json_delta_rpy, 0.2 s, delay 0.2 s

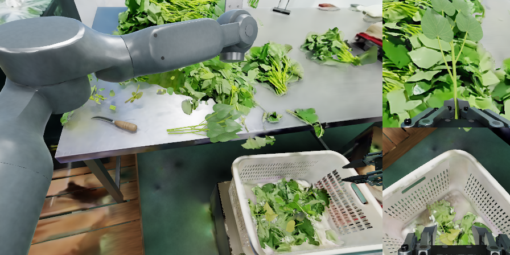R 318 -493 49, 24 35 -91, 82 -57 0, 50. L 755 -149 202, 80 -18 -57, -16 -98 9, 5. Camera 105 41 556, 62 -10 -78, -7 -100 7

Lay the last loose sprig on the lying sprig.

{"right": {"grip": 0.50}, "left": {"position": {"x": -0.3, "y": -0.5, "z": -0.1}, "grip": 0.02}}
